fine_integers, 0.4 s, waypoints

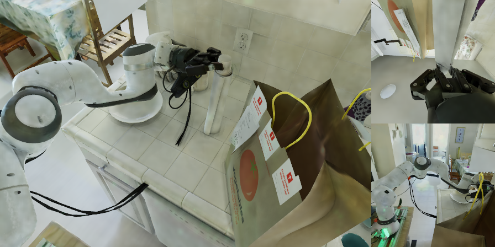R 671 -71 307, -13 -92 37, 99 -14 0, 32. Camera 115 -264 762, 54 30 -78, 49 -87 0
67132,-7139,30733,10052,8798,-14813,3232

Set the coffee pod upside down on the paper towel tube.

67132,-7139,30733,10052,8798,-14813,7258
